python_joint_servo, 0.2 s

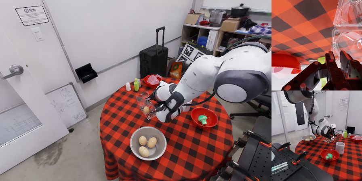R joints 10 73 -13 -88 15 203 11, 787 -58 73, 68 -18 -71, 27 96 2, 18. Camera 282 508 760, 59 -51 -63, -69 -72 -7
arm.servo_j([0.171, 1.273, -0.226, -1.529, 0.269, 3.540, 0.186])
arm.gripper.move(0.018)

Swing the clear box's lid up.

arm.servo_j([0.267, 1.360, -0.335, -1.550, 0.313, 3.742, 0.285])
arm.gripper.move(0.000)
